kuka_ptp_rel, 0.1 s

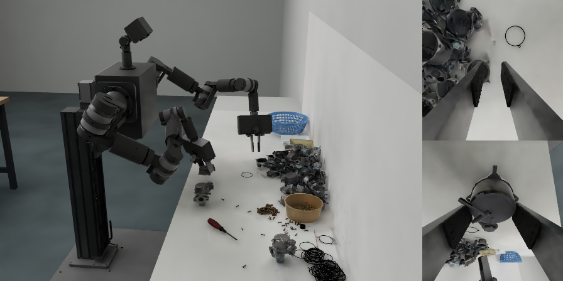R joints 148 -107 8 89 40 -90 51, 314 40 61, 28 30 -91, -73 69 0, 54. L joints -145 -79 142 -70 -59 83 34, 529 208 90, 8 -37 -93, -97 -23 0, 21. Camera 527 -1775 853, -10 93 -34, 99 10 0

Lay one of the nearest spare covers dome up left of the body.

R: PTP_REL {A1 -0.25, A2 -0.01, A3 -0.30, A4 -0.11, A5 -0.24, A6 0.24, A7 0.12}
R: GRIP(12.4)
L: PTP_REL {A1 0.31, A2 0.19, A3 -0.06, A4 0.13, A5 0.06, A6 -0.31, A7 0.40}
L: GRIP(21.5)
